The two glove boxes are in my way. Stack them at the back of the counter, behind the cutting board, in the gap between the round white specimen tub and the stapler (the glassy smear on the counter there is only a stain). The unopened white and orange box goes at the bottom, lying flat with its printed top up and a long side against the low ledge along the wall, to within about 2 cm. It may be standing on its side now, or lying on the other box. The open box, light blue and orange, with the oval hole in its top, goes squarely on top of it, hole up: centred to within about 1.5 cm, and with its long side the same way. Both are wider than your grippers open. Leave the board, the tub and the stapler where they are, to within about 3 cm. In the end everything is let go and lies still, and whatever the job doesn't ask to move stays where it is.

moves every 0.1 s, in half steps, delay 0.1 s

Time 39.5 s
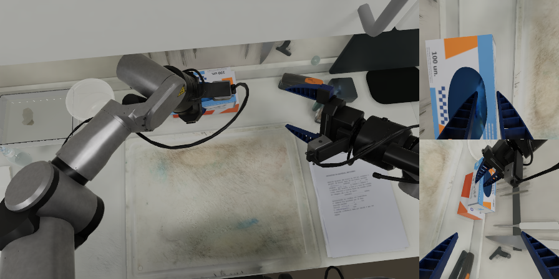C571 R546658328428544554484414549102e632590243 L497687344530591527514524404031e444615268

L509504513
L507502511
L507502511
L507502511
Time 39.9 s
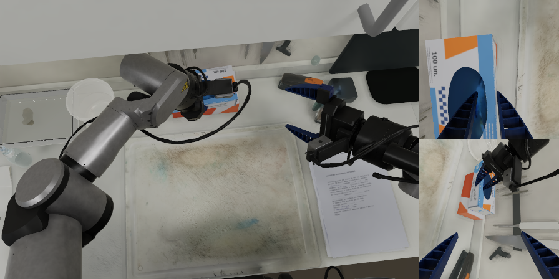C571 R546658328428544554484414549102e632590243 L498688346530591527514524404031e448615269

L507502511
L505502509
L505502507
L505502507
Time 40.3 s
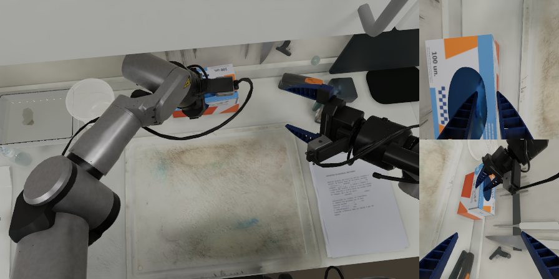C571 R546658328428544554484414549102e632590243 L498689347530591527514524404031e451614269

L505502509
L505504509
L505504509
L505504509
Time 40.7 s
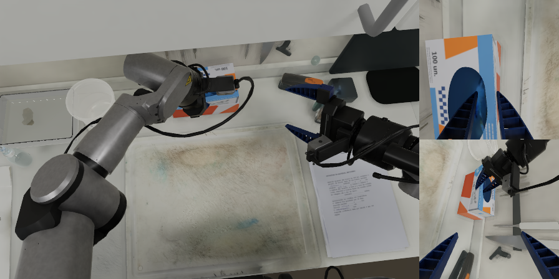C571 R546658328428544554484414549102e632590243 L499690349530591527514524404031e453614270

L503504508
L503506506
L504506504
L502504500
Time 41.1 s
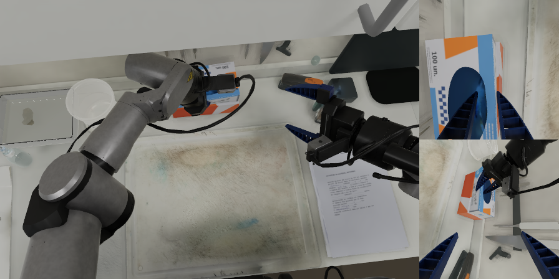C571 R546658328428544554484414549102e632590243 L499690350531591527514524404031e456613270

hold
hold
hold
hold
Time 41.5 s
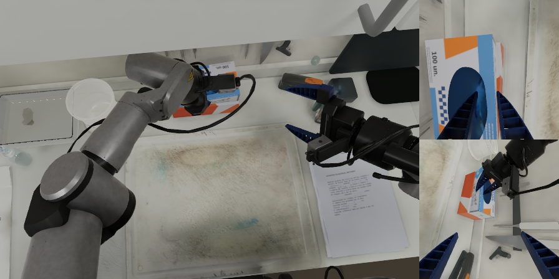C571 R546658328428544554484414549102e632590243 L500690350531591528514524404031e456613270

L500502500500502500516
L500502500500502500516
L500502498500500500513
hold
hold
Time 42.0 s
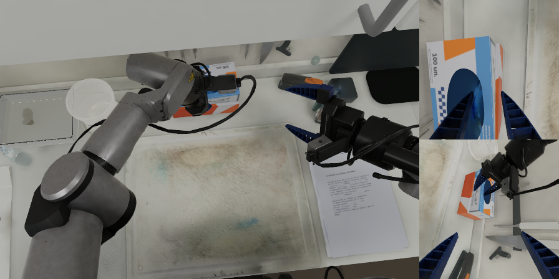C571 R546658328428544554484414549102e632590243 L500690350531591527513524404045e456613270

hold
hold
L496490500
L494482495
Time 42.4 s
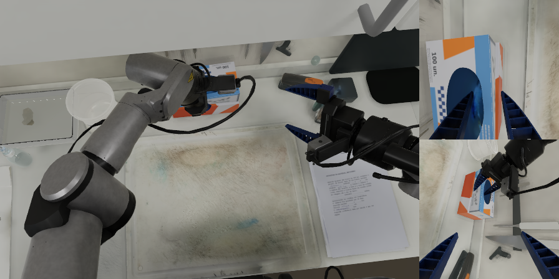C571 R546658328428544554484414549102e632590243 L500690350531591527513524404045e454613270

L487462489
L480444482
L478442480
L482448476504502500500
